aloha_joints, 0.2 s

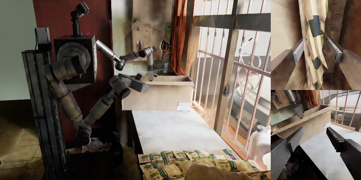R joints 107 -98 -87 -125 44 89 -21, 365 -64 352, 58 75 -32, 72 -65 -22, 44. L joints -138 -76 141 -88 -33 113 -36, 505 352 197, 11 19 -98, -18 -96 -21, 40. Camera 167 -1147 717, 13 93 -34, 99 -14 0
[-2.405, -1.325, 2.461, -1.544, -0.575, 1.970, -0.633, 0.43, 1.859, -1.712, -1.520, -2.178, 0.771, 1.549, -0.368, 0.48]

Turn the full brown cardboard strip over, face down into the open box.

[-2.383, -1.319, 2.402, -1.555, -0.626, 1.935, -0.619, 0.50, 1.867, -1.718, -1.525, -2.181, 0.763, 1.559, -0.360, 0.48]
